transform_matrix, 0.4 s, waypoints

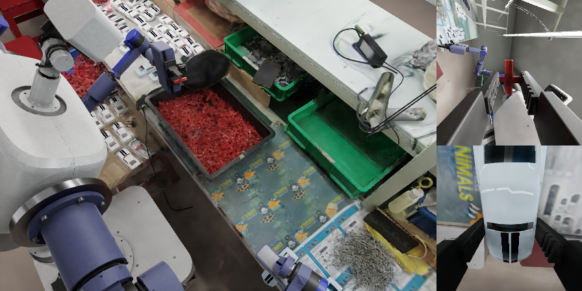R 342 -490 20, 14 2 -99, 9 -100 -1, 51. L 407 94 341, -9 -94 34, 12 33 94, 24. Camera 111 -485 1023, 31 40 -86, 80 -61 1
right matrix: 0.986 0.092 0.136 0.342 0.090 -0.996 0.023 -0.490 0.138 -0.010 -0.990 0.020; gripper: 0.051
left matrix: 0.989 0.119 -0.087 0.407 -0.122 0.326 -0.937 0.094 -0.083 0.938 0.337 0.341; gripper: 0.024

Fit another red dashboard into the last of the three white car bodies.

right matrix: 0.986 0.092 0.141 0.343 0.089 -0.996 0.024 -0.490 0.142 -0.011 -0.990 0.050; gripper: 0.041
left matrix: 0.989 0.120 -0.087 0.407 -0.122 0.325 -0.938 0.094 -0.084 0.938 0.336 0.341; gripper: 0.016
